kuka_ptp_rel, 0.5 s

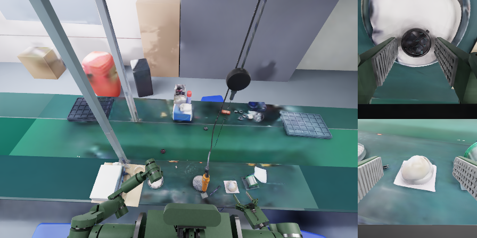R joints 88 -15 1 129 -78 -64 -61, 296 -369 94, 88 24 -42, 26 -96 0, 82. L joints -114 -94 146 -106 -12 118 114, 415 211 26, 14 2 -99, -9 100 1, 48. Camera -48 38 1249, 64 1 -77, 3 -100 1

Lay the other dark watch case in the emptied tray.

R: GRIP(85.2)
L: PTP_REL {A1 -3.31, A2 -2.10, A3 -1.70, A4 -1.39, A5 -1.95, A6 5.08, A7 -0.21}
L: GRIP(47.3)
